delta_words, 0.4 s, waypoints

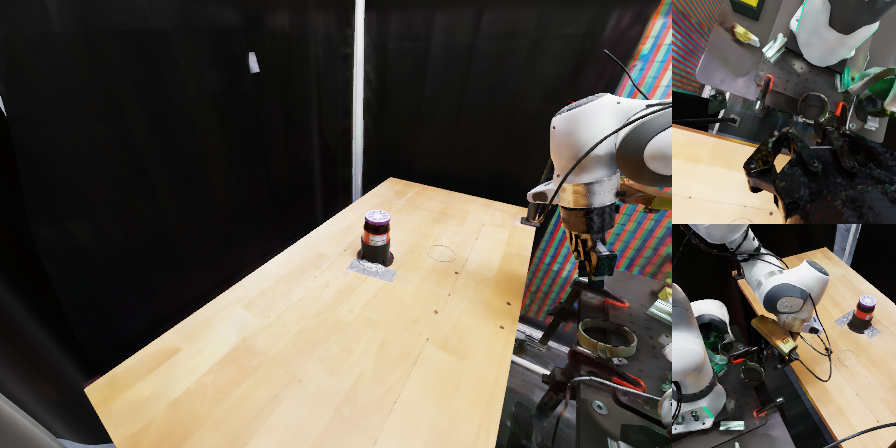R 514 387 419, 31 92 -23, -31 -13 -94, 41. Camera 486, -1 52 86, 100 1 0

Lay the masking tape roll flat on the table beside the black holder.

R right 17 down 62 near 24 tipnear 2 ccw 1 tipleft 1 close 5
